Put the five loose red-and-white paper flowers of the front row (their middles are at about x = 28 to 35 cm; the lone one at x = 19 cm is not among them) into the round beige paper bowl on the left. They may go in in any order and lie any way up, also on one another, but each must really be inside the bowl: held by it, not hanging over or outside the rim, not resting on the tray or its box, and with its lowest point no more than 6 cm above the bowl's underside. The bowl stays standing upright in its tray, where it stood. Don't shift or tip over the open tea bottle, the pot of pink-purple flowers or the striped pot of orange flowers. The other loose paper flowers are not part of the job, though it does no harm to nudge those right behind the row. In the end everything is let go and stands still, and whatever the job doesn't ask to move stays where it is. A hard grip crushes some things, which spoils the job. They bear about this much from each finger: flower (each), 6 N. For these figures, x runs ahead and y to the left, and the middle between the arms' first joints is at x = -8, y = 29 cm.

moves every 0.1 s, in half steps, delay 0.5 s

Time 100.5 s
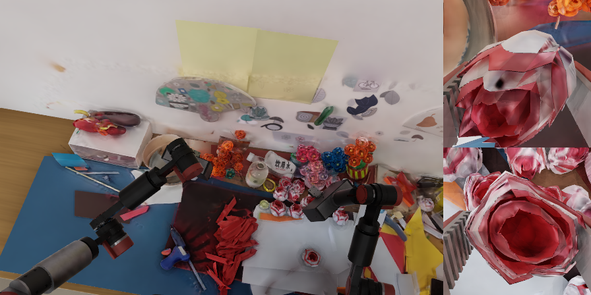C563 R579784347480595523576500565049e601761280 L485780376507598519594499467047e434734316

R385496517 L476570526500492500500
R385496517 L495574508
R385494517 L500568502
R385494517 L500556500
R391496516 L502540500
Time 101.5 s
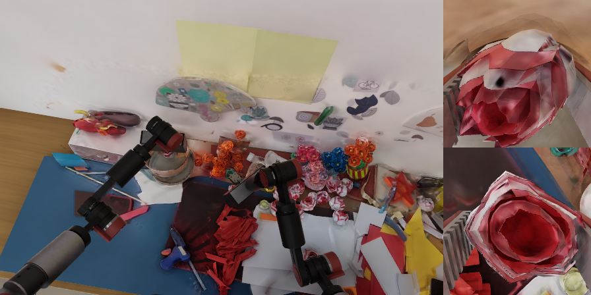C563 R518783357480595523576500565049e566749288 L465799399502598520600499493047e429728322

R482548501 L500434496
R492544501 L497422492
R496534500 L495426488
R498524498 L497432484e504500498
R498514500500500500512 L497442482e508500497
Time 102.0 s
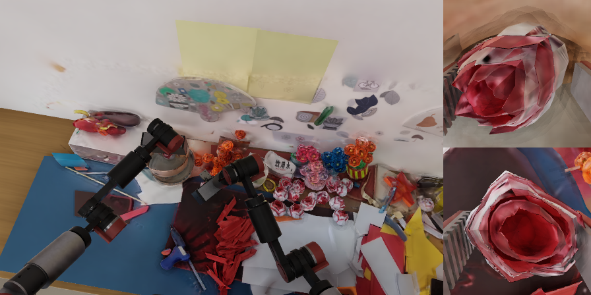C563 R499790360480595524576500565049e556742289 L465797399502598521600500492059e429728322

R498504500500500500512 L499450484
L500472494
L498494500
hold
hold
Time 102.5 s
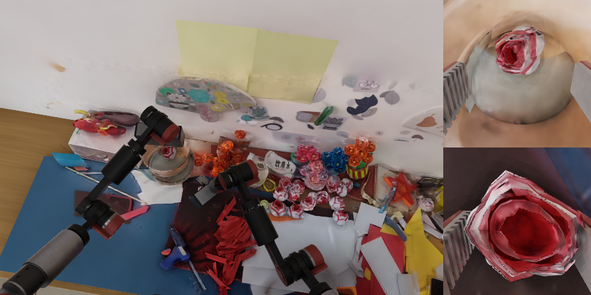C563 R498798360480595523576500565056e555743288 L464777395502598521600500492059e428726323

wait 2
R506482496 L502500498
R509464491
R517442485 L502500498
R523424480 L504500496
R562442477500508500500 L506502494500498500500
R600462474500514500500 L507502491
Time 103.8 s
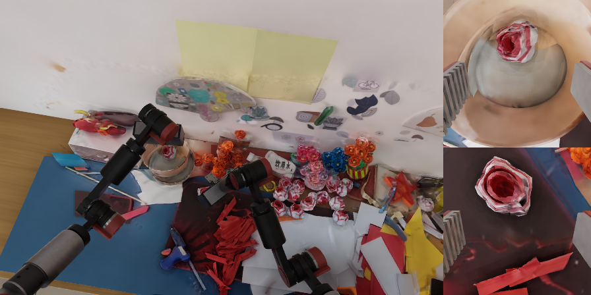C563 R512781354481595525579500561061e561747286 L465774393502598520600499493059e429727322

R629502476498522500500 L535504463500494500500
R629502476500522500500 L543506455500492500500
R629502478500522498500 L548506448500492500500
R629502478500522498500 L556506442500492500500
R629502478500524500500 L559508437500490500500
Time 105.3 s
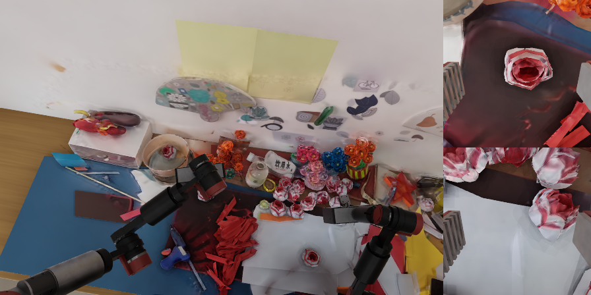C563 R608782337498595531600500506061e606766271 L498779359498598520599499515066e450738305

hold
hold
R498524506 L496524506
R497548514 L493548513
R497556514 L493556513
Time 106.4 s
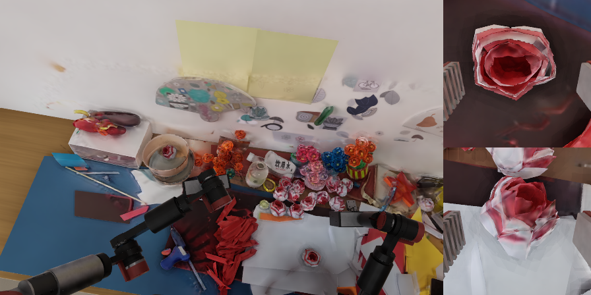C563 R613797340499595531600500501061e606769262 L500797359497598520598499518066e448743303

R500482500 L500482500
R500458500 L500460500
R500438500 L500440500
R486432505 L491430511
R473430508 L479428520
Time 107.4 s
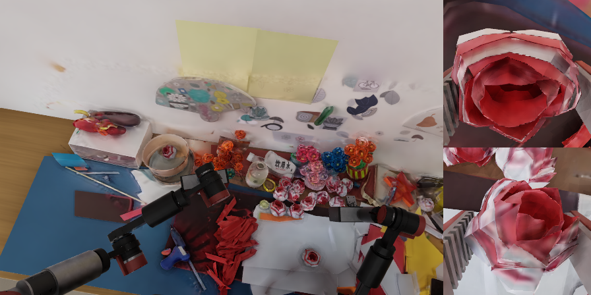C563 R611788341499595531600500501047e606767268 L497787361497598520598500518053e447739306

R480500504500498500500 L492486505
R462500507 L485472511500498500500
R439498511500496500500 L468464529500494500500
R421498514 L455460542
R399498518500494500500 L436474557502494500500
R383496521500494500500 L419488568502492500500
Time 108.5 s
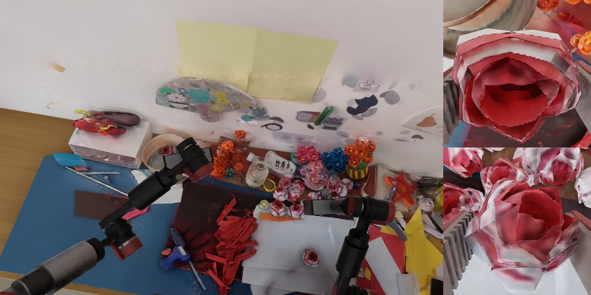C563 R584784345498595531600500505047e592764275 L481775374496598520597499523053e440733314

R375494524502492500500 L496570500
R373494524502492500500 L500560498
R373496522500494500500 L500550498
R375496520500494500500 L500536498
R379494519500492500500 L502526498
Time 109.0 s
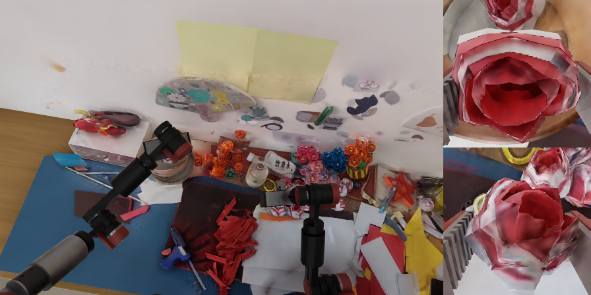C563 R551783351497595530599500511047e573758280 L468787387495598520596500527053e431733318

R389500518500494500500 L500514500500498500509
R399508518500494500500 L500504500500498500509
R427530514 L500476500
R450550508 L500450500
R474554502 L495430508
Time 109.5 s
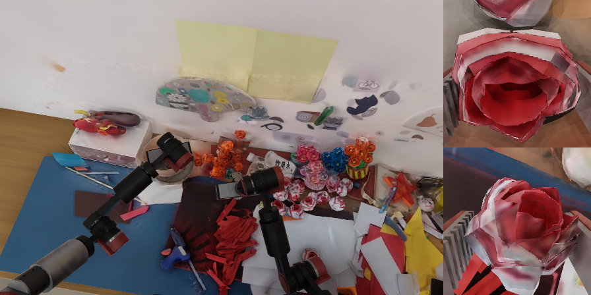C563 R517783357495595530599500516047e556747283 L468799386495598520597500526053e431737316

R490550501 L489420517
R494538500 L486424525
R496528500 L482432529
R498516500500500500512 L482442527
R500504500502500500512 L486450525
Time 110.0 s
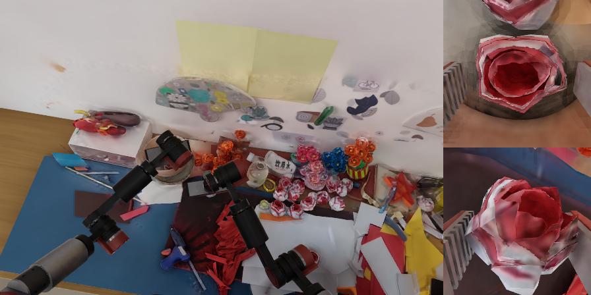C563 R500793360495595529598500519047e549738286 L467791387494598520596501528062e431735317

R500500500502500500505 L493472513
Re507500508 L498492504e506500498
Re507498510
hold
hold
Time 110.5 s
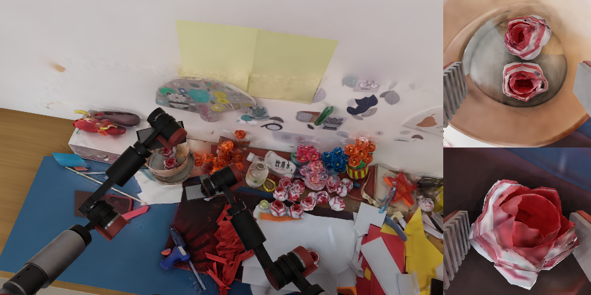C563 R498798360494595530598500519058e548739285 L463774394494598520596500527062e431725322

hold
hold
R502482494 L504500494
R501462488 L509500489
R507440481 L519502483500504500500
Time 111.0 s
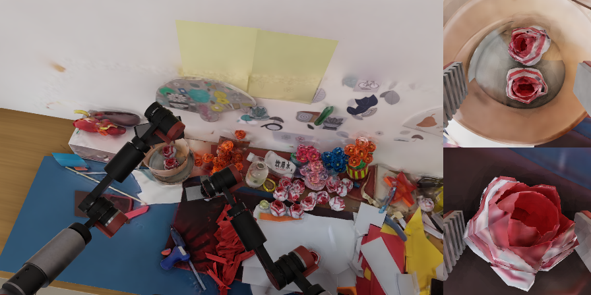C563 R499799360495595531598500519058e549740285 L463773394494598520596500527062e431723323

R514424475 L524504476
R558442472500524500500 L535506463500504500500
R602468472500548500500 L545506454500506500500
R620492475498558500500 L560510441500508498500
R627502478498562500500e541540491 L571510430500508500500
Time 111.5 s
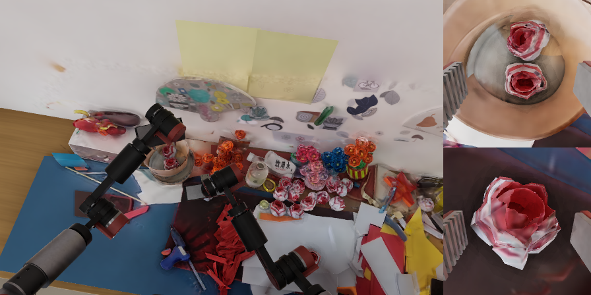C563 R500791358495595531598500518058e550741284 L465773392495598520597500526062e432725322

R623506479500560500500e542534495 L574512424498510500500
R617506481500558498500 L574510424500510500500
R603506484500552498500 L569512431500508500500
R591504485500544500500 L563514435500508500500
R573512486500536500500 L550522448500508500500
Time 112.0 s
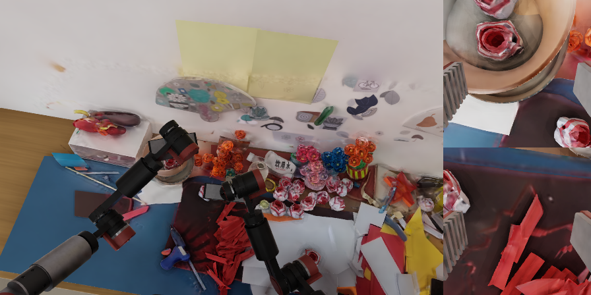C563 R525782351507595530597500476058e554748281 L479775378496598521598500521062e438731316

R561520489500532500500 L541534459498506500500
R540526493500524500500 L524538476500504500500
R520528496500518500500 L511538489
R506516500500510500500 L504520496
R500504500
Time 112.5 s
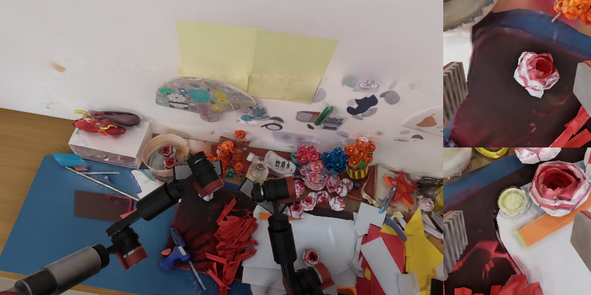C563 R552783347520595524576500435058e562754279 L497778360498598521599500512062e447737308

hold
hold
hold
R506522506500492500500 L497524508500502498500
R515546509500484500500 L493550515
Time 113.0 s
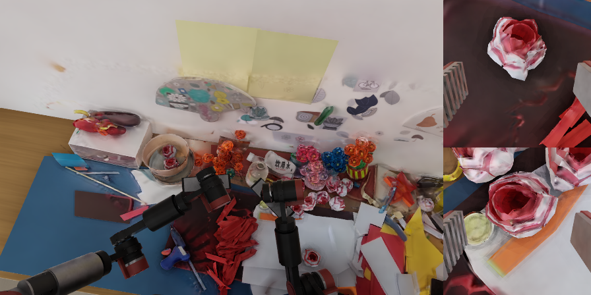C563 R558788346524595520566500424058e565757277 L500785356498598520599500510062e448741304

R517552509500488500500 L493558513
R515550511 L497556512
R509540507 L497544510
R506530506 L496532506
R502512504500498500492 L500514502498502500484
R500500498500498500492 L500500500498502500484
R500492496 L500490498500500500492
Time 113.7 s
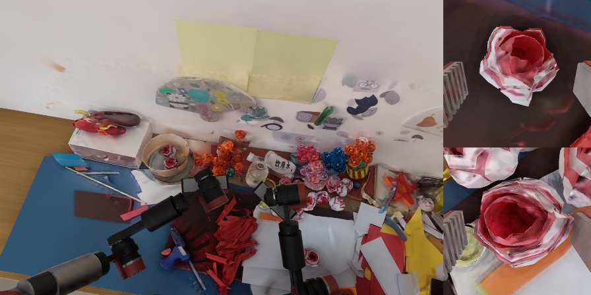C563 R561798348522595523571500430058e568760275 L499796359499598521600499510062e446743304

R500484498 L500482500
R500460500 L500460500
R500438502 L500440500
R484430505 L491432511e496470526
R470430506 L479430520e490466533
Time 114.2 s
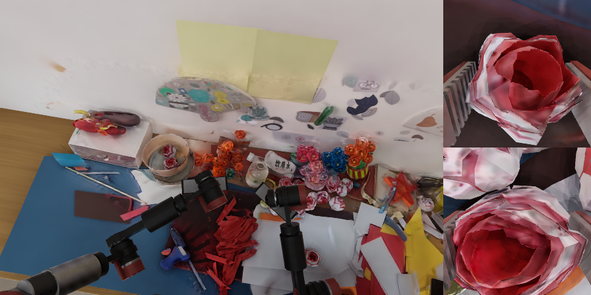C563 R562801349522595523572501430052e569760274 L498800360499598520600500509047e445743304

R480458506 L485460515
R496490502 L498490504
hold
hold
hold
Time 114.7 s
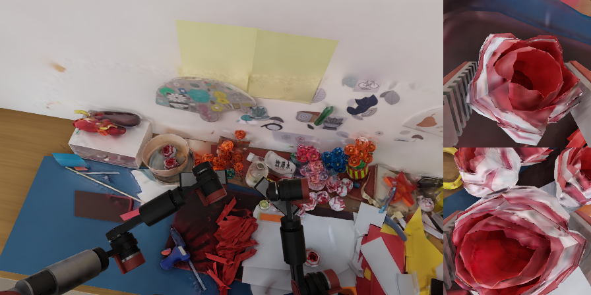C563 R559786349521595522571500430052e567757279 L496784362499598521600499509047e445739308

hold
R486498501500494500500 L488486507500514500500
R474498504500488500500 L479470514500528500500
R463498509500480500500 L458464529500544500500
R453498510500476500500 L439464541500556500500
R439496513500470500500 L422478552500564500500
R429496515500464500500 L410492561500572500500
R419494516500460500500 L406496561500572500500
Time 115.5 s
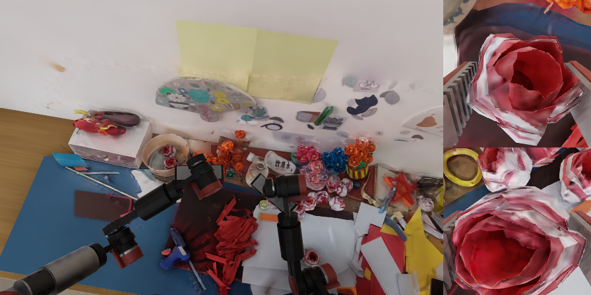C563 R556785350521595523574500433052e565754281 L494780364501598521600499498047e440737312

R411494517500458500500 L406498561502572500500
R407494519500456500500 L412510559502568498500
R407494519500454500500 L416522555500566500500
R411494517500456500500 L444546534500536500500
R413494517500460500500 L473566516
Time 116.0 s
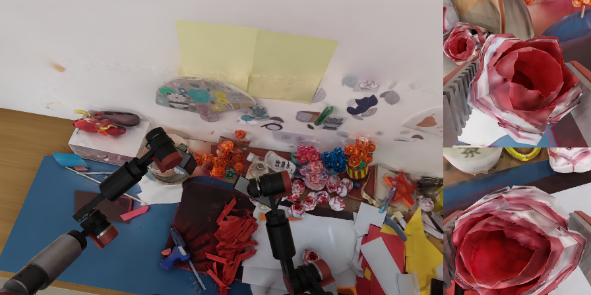C563 R539784354513595528592499460052e560751283 L474775378513598516577500436047e421733321

R421502514500462502500 L488568501
R429510513502464502500 L496558498
R447526510502480500500 L498544498
R460540507500492500500 L498530498
R476544504 L500514500500500500513
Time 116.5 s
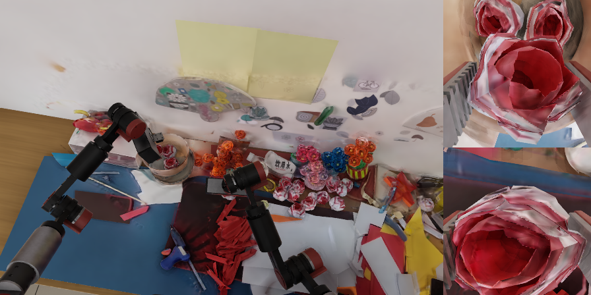C563 R514783358501595530600499501052e554743286 L457784389520597509542500409047e406728325

R488542501 L500504500500500500513e510504497
R494538500 L502468500500500500505
R496532498 L504436500
R498524500 L523422512
R498518500 L544418519
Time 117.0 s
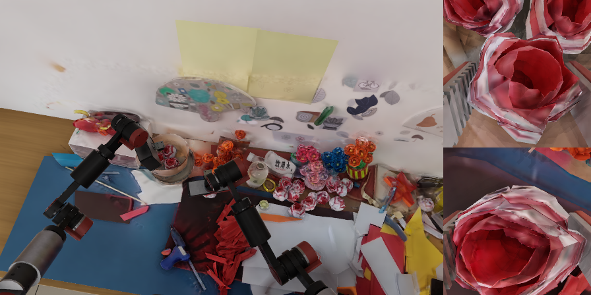C563 R501791361495595531598499519052e551739287 L456794389520598509542500409054e406732323

R498508500500500500512 L550432520
R500502500500500500512 L548448518
R500502500500500500505 L527470510
L508490503
hold
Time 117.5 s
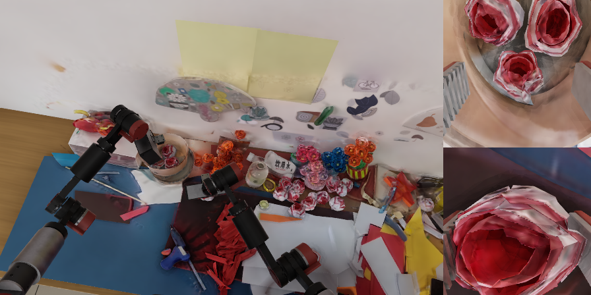C563 R499798361494595531598500519052e550740286 L460779391519598509542500409059e410726325

hold
hold
R502480494 L502500496
R503460488 L504500494
R510438479 L509504489500498500500
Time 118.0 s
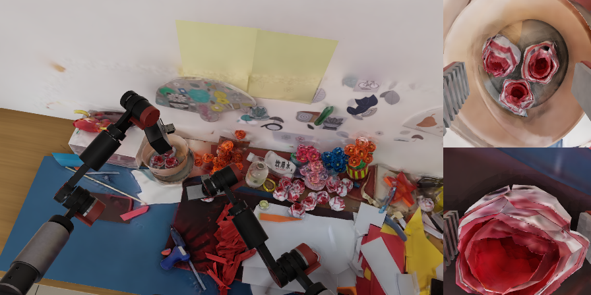C563 R499799361494595530598500519063e550740286 L466772393519598509542500409059e417718328

R516420473 L513504485
R564442471500510500500 L520504476498496500500
R610472470500518500500 L526506472
R630496472500520500500 L535508461500496500511
R635504476500522500500 L543508453500494502511
R636508474498522498500 L554510442500494502500e532544475
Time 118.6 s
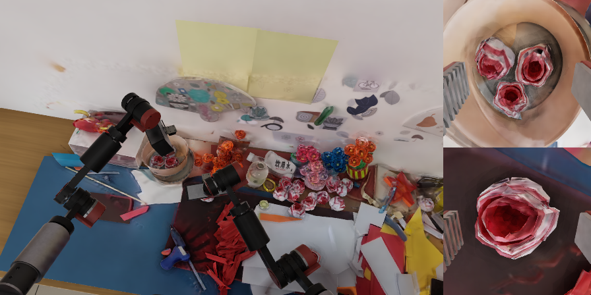C563 R501786357494595530598500519063e553743285 L468773391520598509543500410059e417720327

R634508474500522498500 L561512433500492500500e538546471
R629506476500520500500 L561514431500492500500
R625506478498520500500 L559512433500492500500
R611506482500518500500 L556514440500492500500
R599506480500516500500 L552518444500494500500
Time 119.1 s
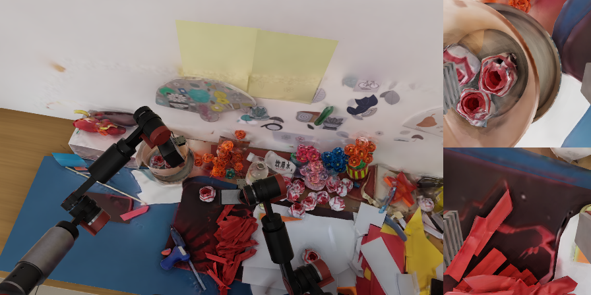C563 R534782349500595531600500501063e565755280 L478774380518598510549500413070e421727324

R581512484500514500500 L541526455500496500500
R565518489500510500500 L531534466500496500500
R542526493500508500500 L518536479498496500500
R524532496500508500500 L507536489498496500500
R510520495 L504520496
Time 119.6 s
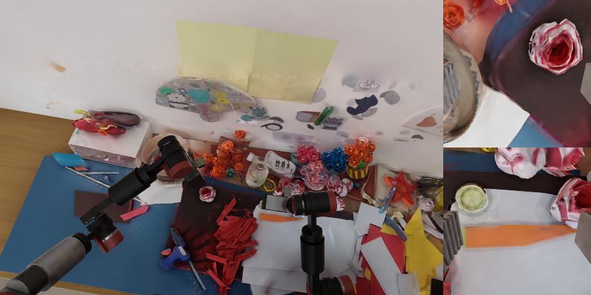C563 R566784344506595530598500482063e580763275 L494778363518598512556500417070e430736317

R502504498 L502506498
L500500500
hold
R503520512500508500495 L502524506
R504538524500518500495 L503548514
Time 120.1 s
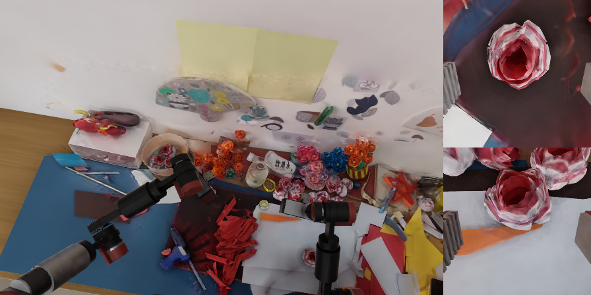C563 R576790341508595530597500476063e586766271 L498786357517598511558499419070e433741313

R504544524500512500500 L505556512
R504546520 L507554510
R505538512 L506542506
R505528508 L506530504
R500512504500500500491 L502514502500500500487
R500500500500500500491 L500500498500500500487
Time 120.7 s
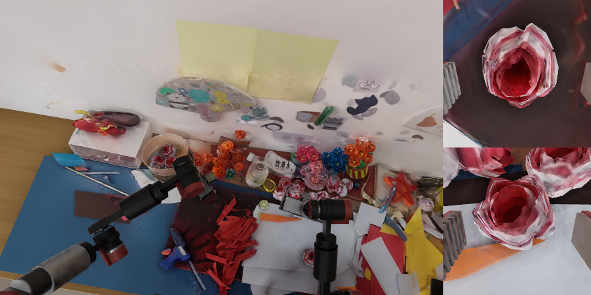C563 R577796346510595530595500468059e585767269 L500794359518598512558499419070e433743312

R500490500 L500490498500500500494e508504493
R500482500 L500482500e510500495
R500458500 L502458500
R500438502 L500438500
R486432505 L491432511
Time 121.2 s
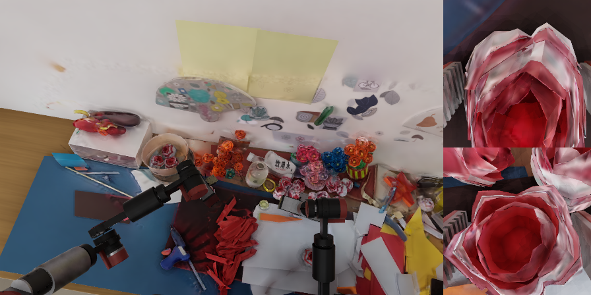C563 R578802347510595529595500468052e586768268 L500801360517598511559499419059e433744310

R472430506 L479430520
R482458503 L487458513
R496490502 L498490504
hold
hold
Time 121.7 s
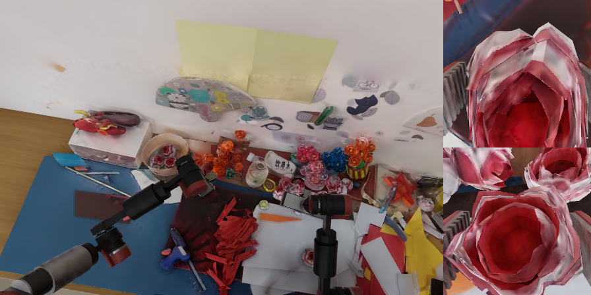C563 R577790347510595529595500467051e585765273 L499789361517598512559500419058e435741312

hold
R482498503500498500500 L493484509500502500500
R464498507500494500500 L485468517500504500500
R442498508500488500500 L469460538502508500500
R429498511500484500500 L454458558502510500500
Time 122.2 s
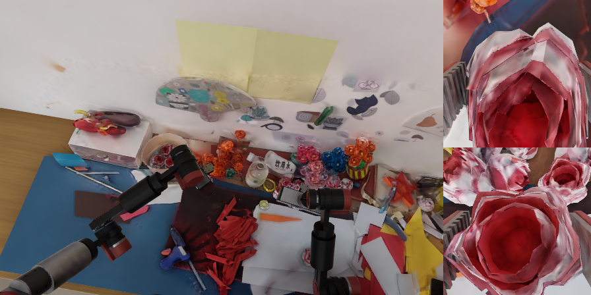C563 R574784348509595530595501468051e582762278 L498783363517598512559500419058e434737315

R411496515500480500500 L436474579500512500500
R395494518500478500500 L423488594500514500500
R385494521500476500500 L423498594502510500500
R383494521500476500500 L428502588502510500500
R381494519500476500500 L451530564500508500500
R381492519500476500500 L473554542
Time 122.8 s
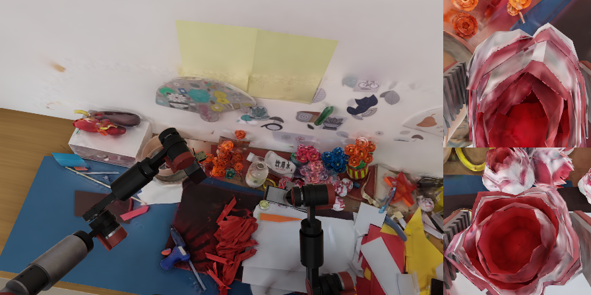C563 R558785351507595530598500479051e575759280 L488775375518598510550500414058e430729320

R385492519500476500500 L489560519
R389494518500476500500 L500554506
R401506516500478500500 L504542502
R413518513502482500500 L502530500
R439536511502490502500 L500516500500500500506
